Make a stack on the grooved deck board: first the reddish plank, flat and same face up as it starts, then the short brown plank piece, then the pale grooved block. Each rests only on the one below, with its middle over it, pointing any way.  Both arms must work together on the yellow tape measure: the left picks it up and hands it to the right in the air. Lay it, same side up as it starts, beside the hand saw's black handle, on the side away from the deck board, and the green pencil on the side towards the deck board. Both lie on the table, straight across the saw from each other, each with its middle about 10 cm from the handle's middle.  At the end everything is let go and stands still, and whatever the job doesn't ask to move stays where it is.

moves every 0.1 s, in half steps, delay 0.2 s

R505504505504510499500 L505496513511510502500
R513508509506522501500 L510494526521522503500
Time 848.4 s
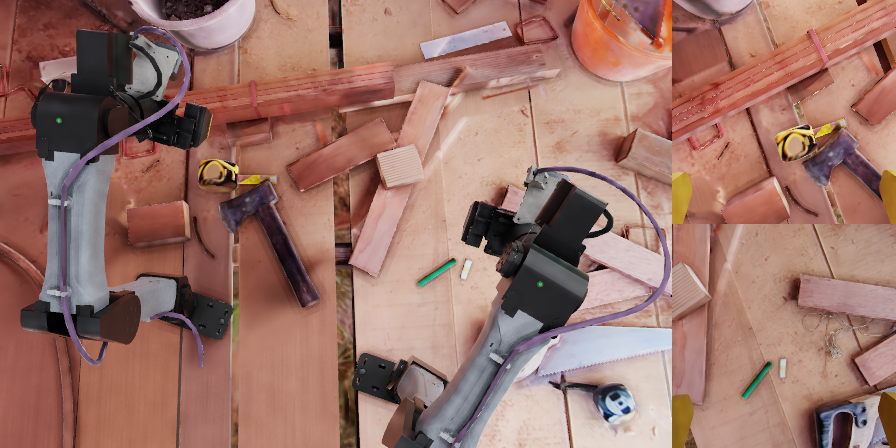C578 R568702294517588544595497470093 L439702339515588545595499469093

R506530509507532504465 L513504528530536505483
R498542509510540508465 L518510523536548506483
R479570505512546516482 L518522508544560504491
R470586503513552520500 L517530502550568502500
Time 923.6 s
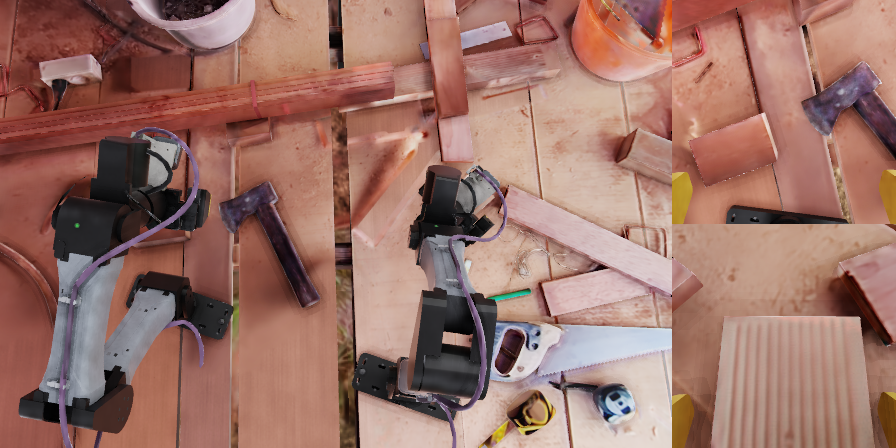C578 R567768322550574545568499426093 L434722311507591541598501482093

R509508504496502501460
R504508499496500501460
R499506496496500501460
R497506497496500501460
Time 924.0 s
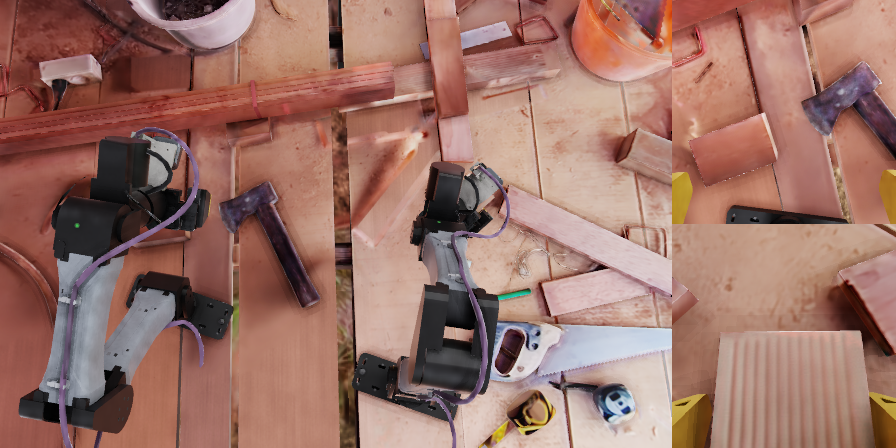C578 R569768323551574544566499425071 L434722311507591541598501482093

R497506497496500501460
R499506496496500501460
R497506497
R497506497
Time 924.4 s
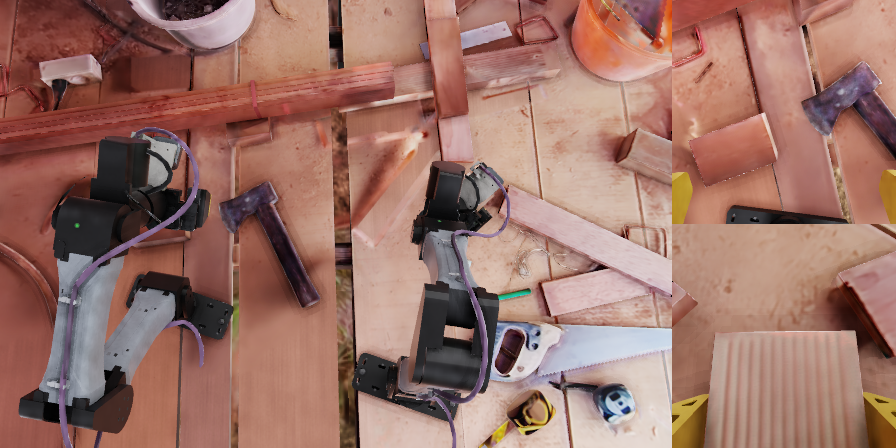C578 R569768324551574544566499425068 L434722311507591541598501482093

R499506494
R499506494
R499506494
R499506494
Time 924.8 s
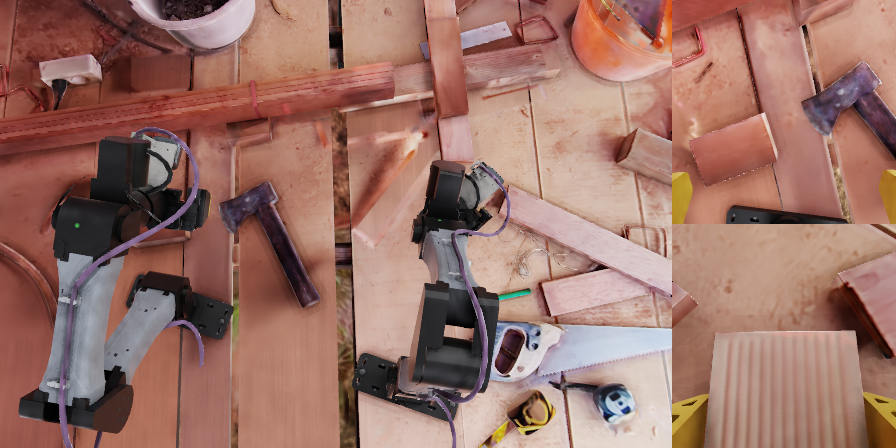C578 R569768324551574544566499425068 L434722311507591541598501482093

R499506494
R497506495
R497506495
R499506494
R499506496
R499506496
R499504496
R499504496
R500504498
R500504498
R500504498
R498480499506498501490
R498456499512498499490
R498440492516498500490
R499422486523498501490
R500398492533498498490
R503376503542496494490
R497362523548486493490
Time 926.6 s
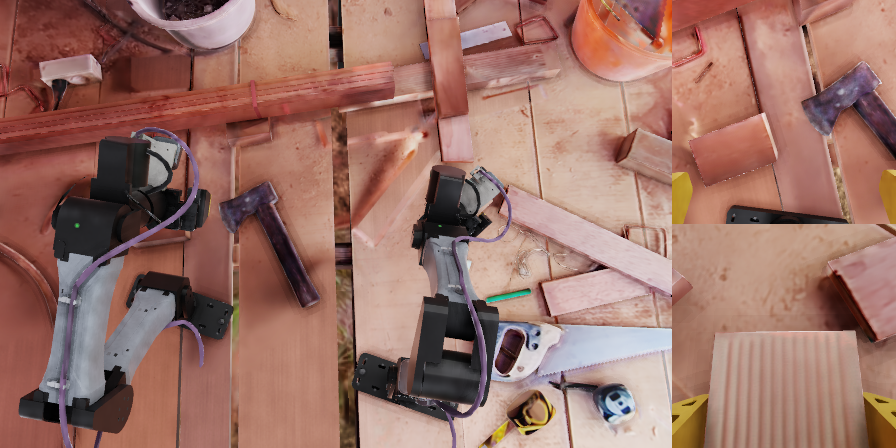C578 R568766320549575544567500426068 L434722311507591541598501482093

R490356537548478493490
R482366564541464492490
R474372590535454490490
R475378627528446489490
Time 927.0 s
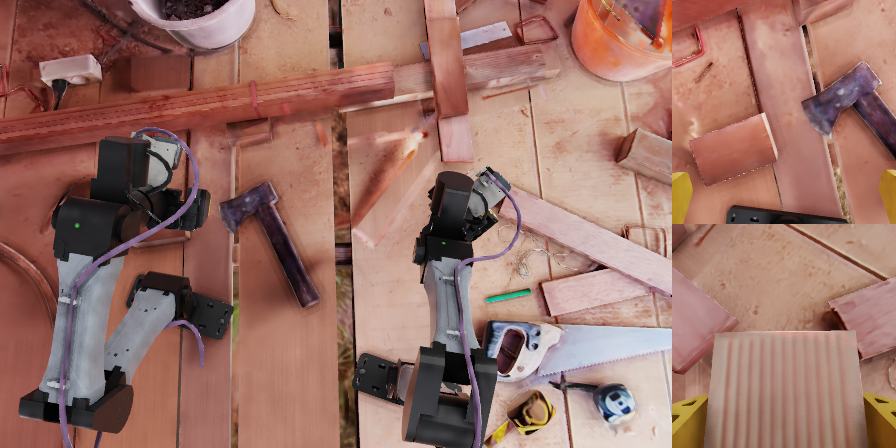C578 R566753321546568557571510430068 L434722311507591541598501482093

R477378655525442486490
R482402665517440486490
R482420658510440483490
R484428650508442484490
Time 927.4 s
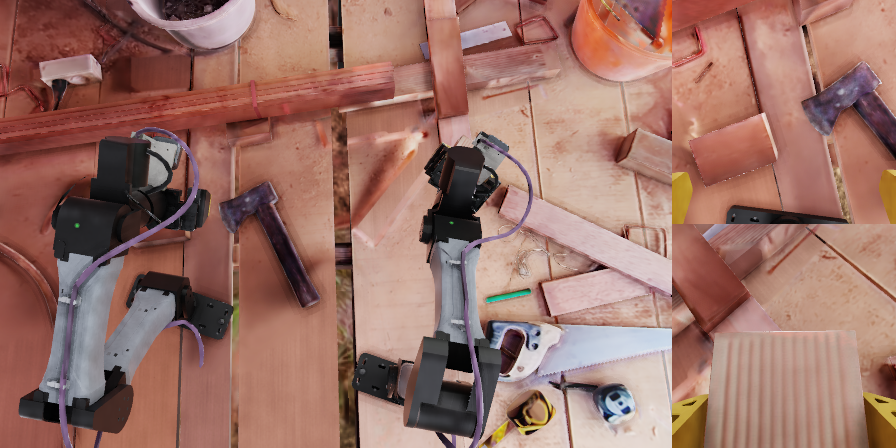C578 R563744334534565567583512446068 L434722311507591541598501482093

R483426644510442481490
R483424634512446483490
R485424627512448483490
R487428616512454483490
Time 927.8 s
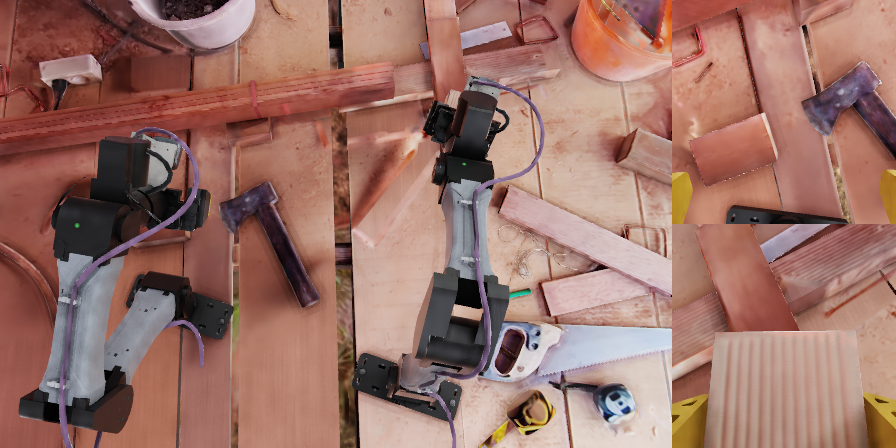C578 R560742359517568571596506472068 L434722311507591541598501482093

R489432608513456485490
R490444595513462487490
R492452588511466487490
R495470573510472489490
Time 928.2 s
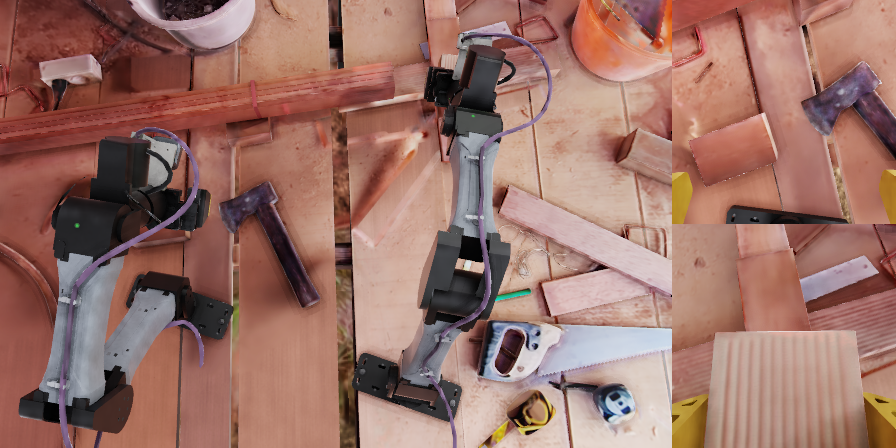C578 R558741376506570571600500492068 L434722311507591541598501482093

R497482564508478492490
R499490546507482494490
R499490539509486496490
R499478531512490497490
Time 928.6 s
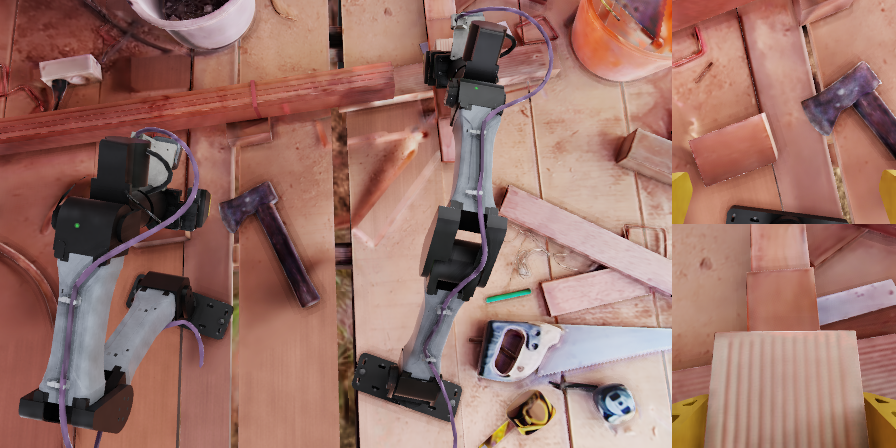C578 R557745385500573568600498502068 L434722311507591541598501482093

R501464529516492498490
R501448531520492497490
R501436531524492496490
R502434533524494496490
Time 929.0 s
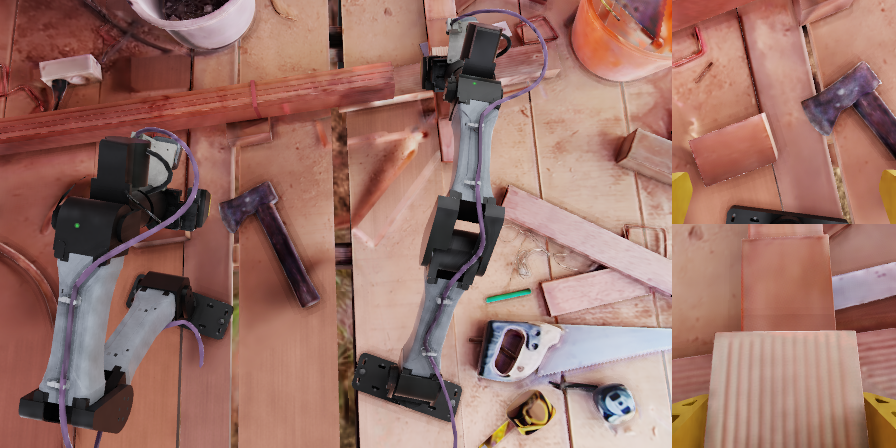C578 R557753386498577563600498505068 L434722311507591541598501482093

R504436532524494496490
R504436532524494496490
R504436532524494496490
R503440530522494497490
R504450526520496497490
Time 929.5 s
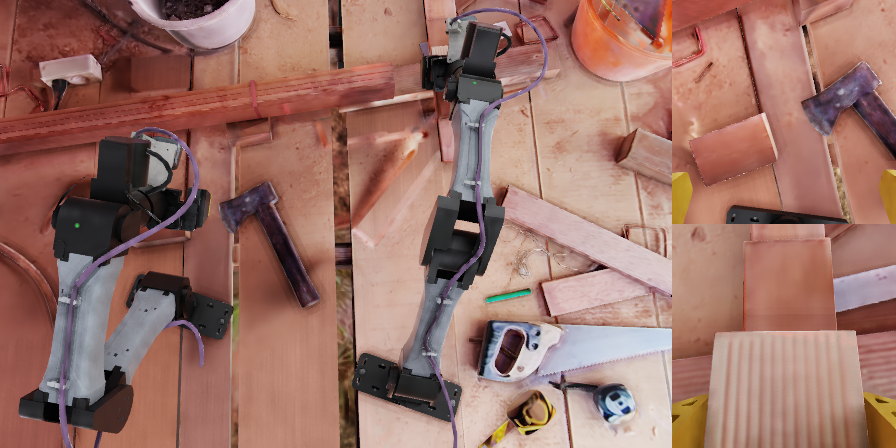C578 R557752386498577564600498506068 L434722311507591541598501482093

R505462519516498498490
R505474511510500500490
R501480506506500499490
R500484502
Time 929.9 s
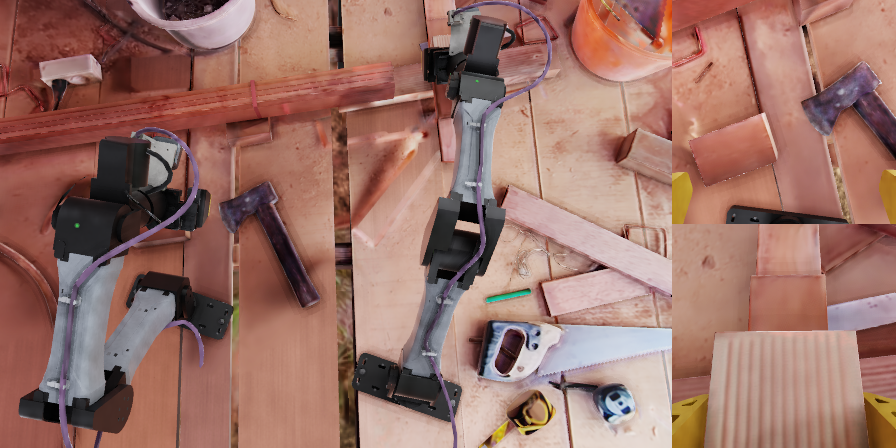C578 R557747389497572569600497508068 L434722311507591541598501482093

R500486500
R500486500
R500488500
R500488500
R500490500
R500490498
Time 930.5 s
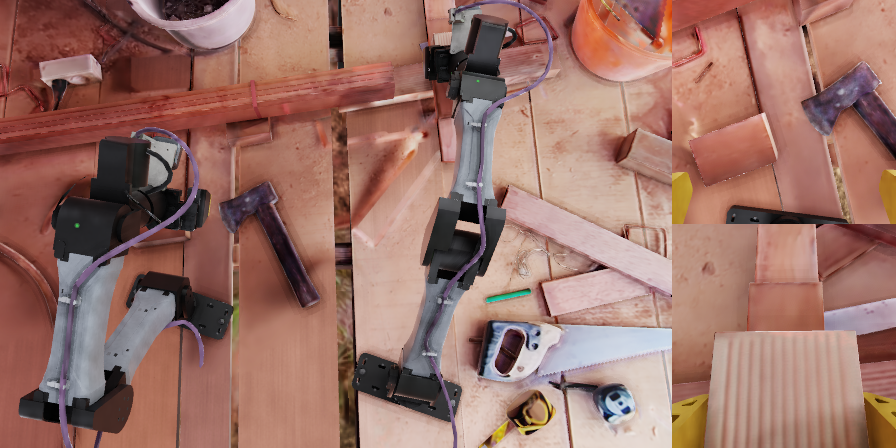C578 R557747390497571570600497508068 L434722311507591541598501482093

R500492498
R500492498
R500494498
R500494498
R500494498
R500494498
R500494498
R500498498
R500504498
R499520496497502503490
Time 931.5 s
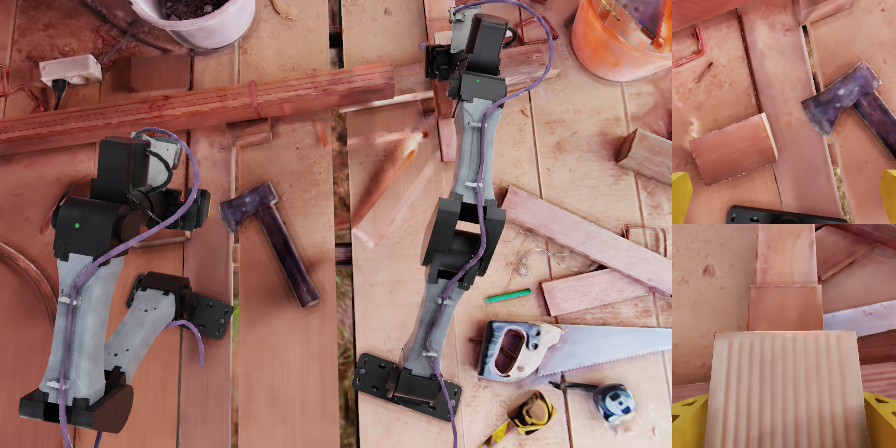C578 R557746390497571570600497508068 L434722311507591541598501482093

R501536494495502503490
R500550492491502504490
R502562489489502505490
R502566489489502505490
R502570489487502505490
R502566491489502505490
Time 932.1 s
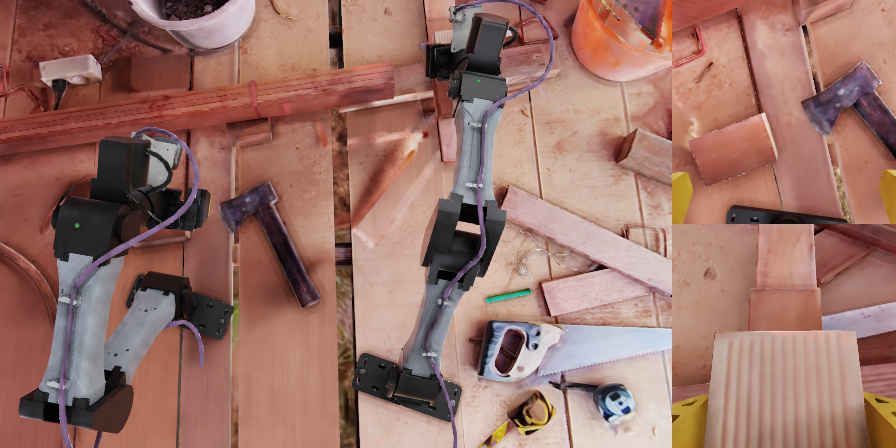C578 R557745390497571571600497508068 L434722311507591541598501482093

R502562491489502505490
R502562491489502505526
R502562491489502505526
R502562491489502505523
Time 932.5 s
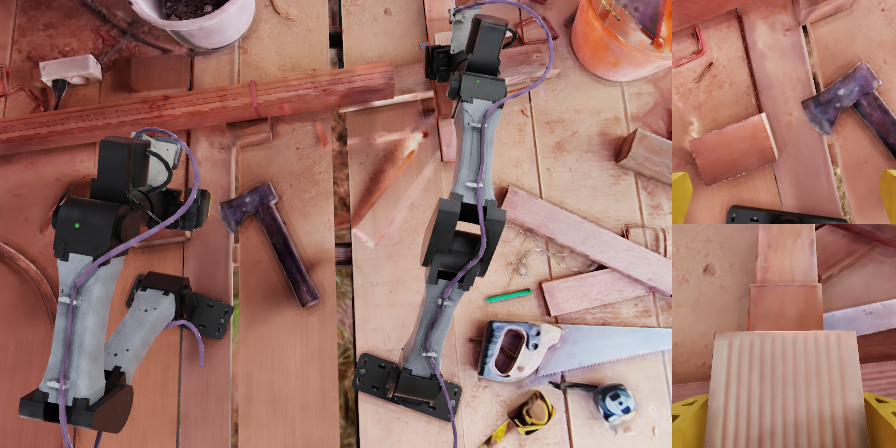C578 R557746390497571570600497508069 L434722311507591541598501482093

R502564489487502505500
R501564487487502505500
R500558490488502503500
R500506492499502502500
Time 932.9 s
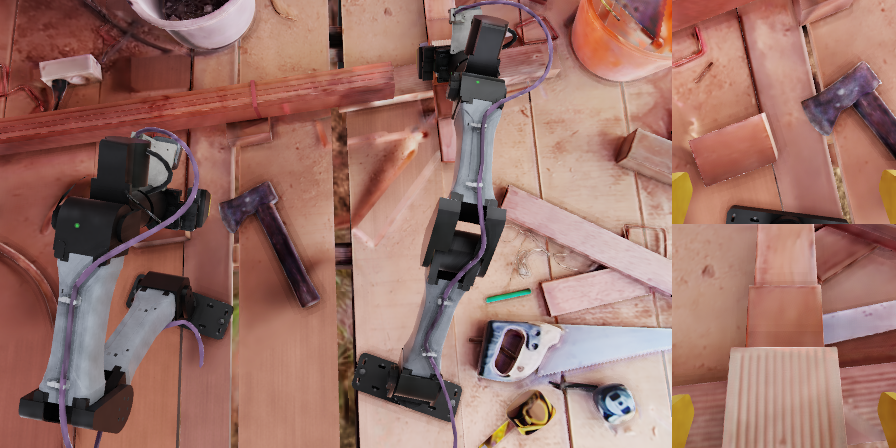C578 R557746390497571571600496508093 L434722311507591541598501482093

R499450494508502500500
R500418492514500499500
R501394485518500498500
R501368471522502497500
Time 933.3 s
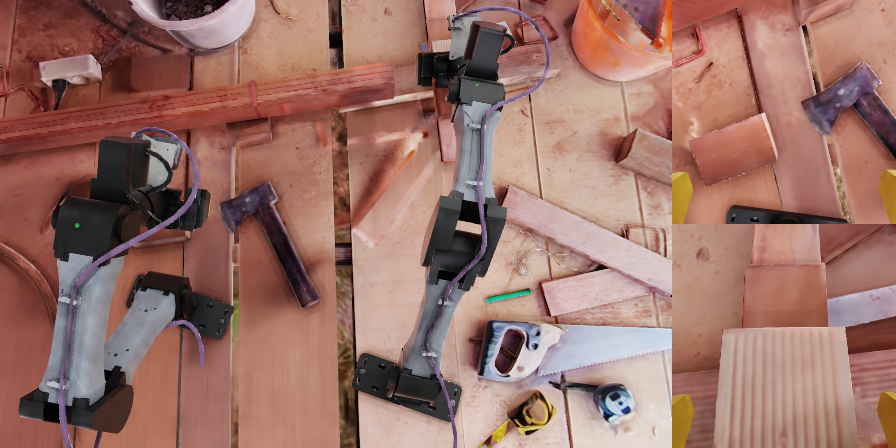C578 R558750388497573568600498507093 L434722311507591541598501482093

R501356461522502497500
R501348451524502496500
R501348442524502496500
R500366440520504497500
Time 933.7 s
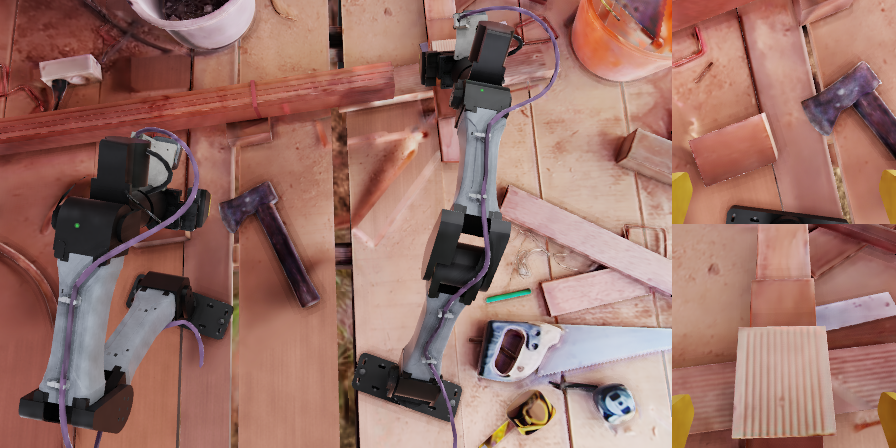C578 R558739384498569572600496506093 L434722311507591541598501482093

R501378444518504496500
R499414459514502497500
R498446467508502498500
R499470480
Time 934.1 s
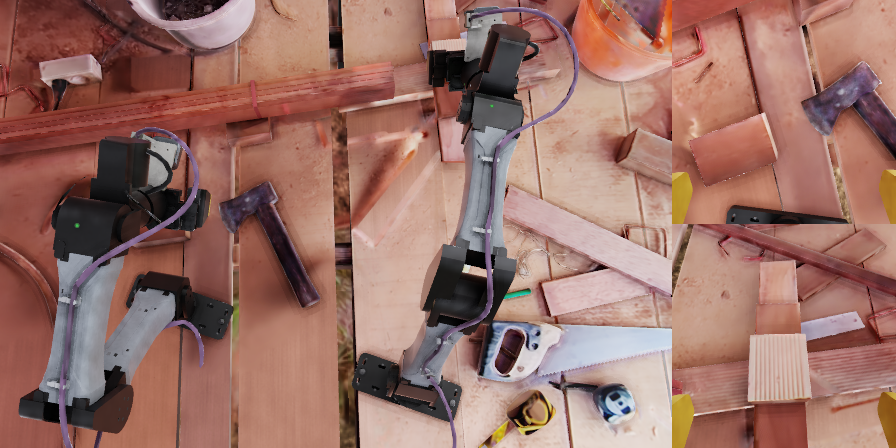C578 R559721376500563578600494504093 L434722311507591541598501482093

R501476487
R500470490
R500468490
R500470490
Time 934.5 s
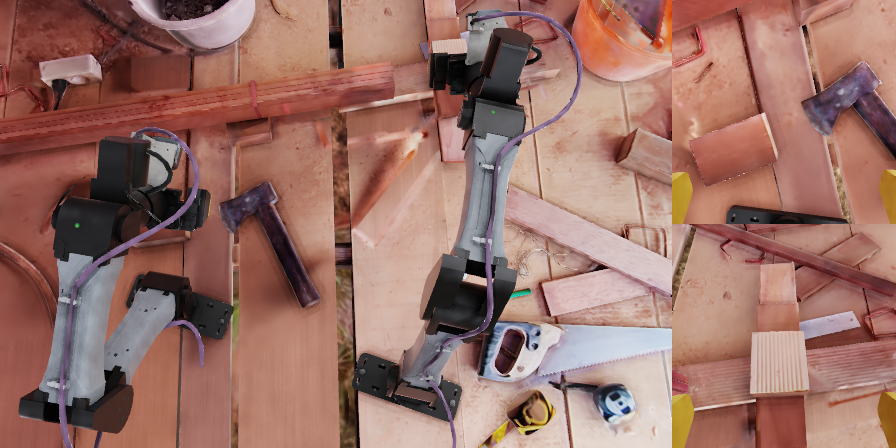C578 R559720374501562578600494504093 L434722311507591541598501482093

R500470490
R500470490
R501472494
R499482496
R500496498
R502504500
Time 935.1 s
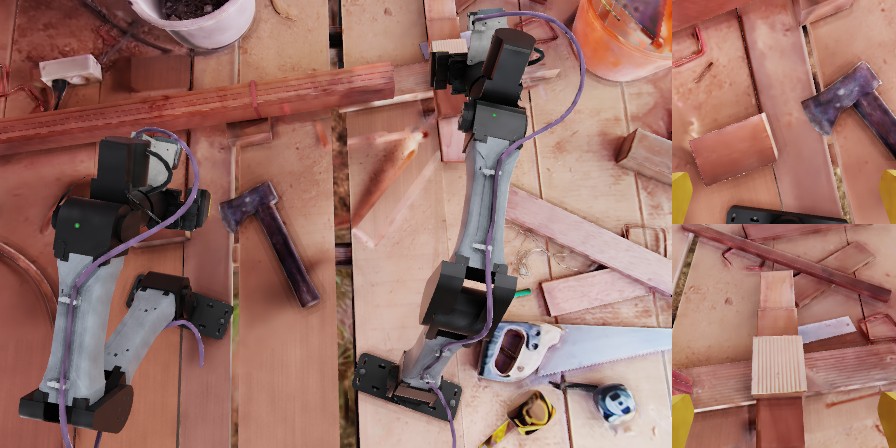C578 R559716373501560580600494504093 L434722311507591541598501482093

R500506500
R500504500
R500504500
R500504500
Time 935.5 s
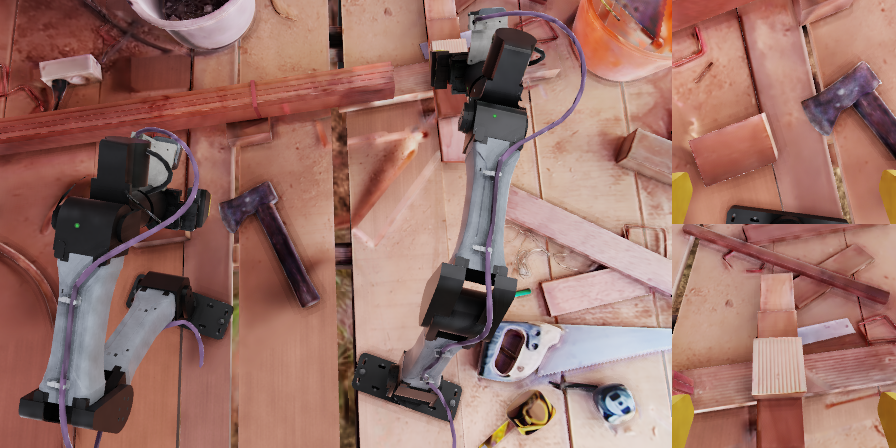C578 R559716372501560580600494504093 L434722311507591541598501482093

R500504500
R500504500
R500504500
R500504500
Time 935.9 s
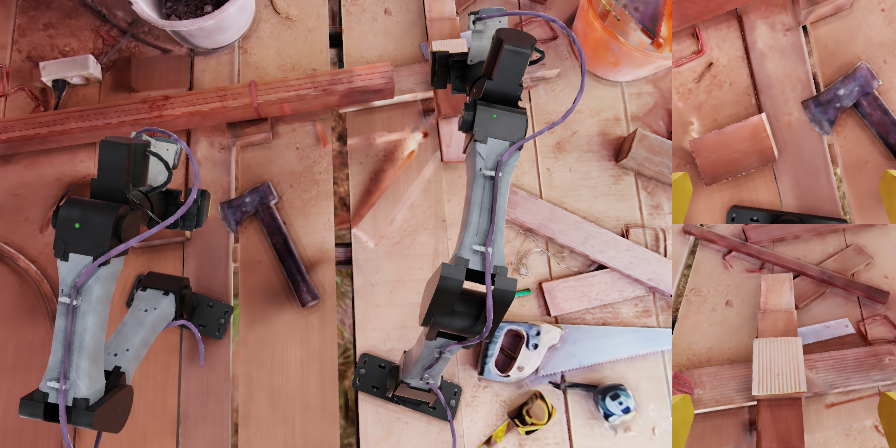C578 R559716372501560580600494503093 L434722311507591541598501482093

R500504500
R500504500
hold
hold
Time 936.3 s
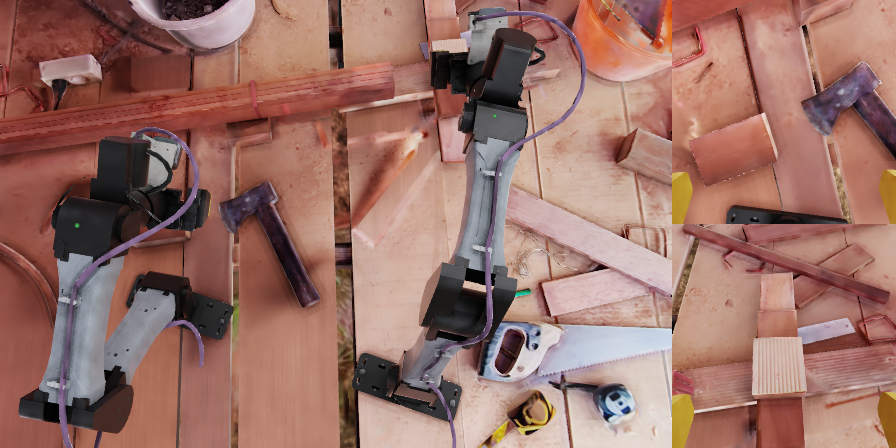C578 R559716372501560580600494503093 L434722311507591541598501482093

done
